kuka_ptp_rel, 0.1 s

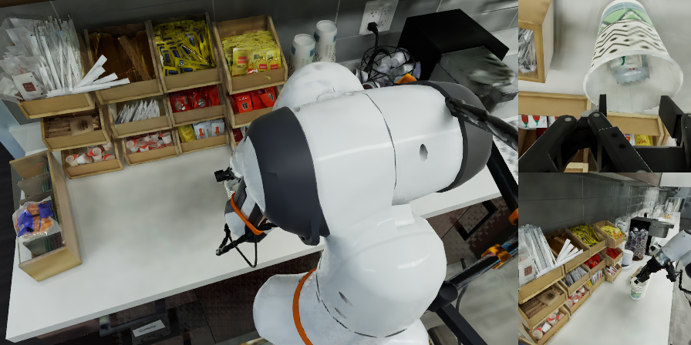R joints -34 -2 31 -164 -24 195 16, 476 35 129, 51 6 -86, -10 99 1, 53. Camera -100 158 904, 58 -19 -79, -30 -95 1

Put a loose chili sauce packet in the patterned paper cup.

PTP_REL {A1 -0.82, A2 -2.82, A3 2.07, A4 -0.51, A5 1.36, A6 -0.27, A7 1.02}
GRIP(70.1)
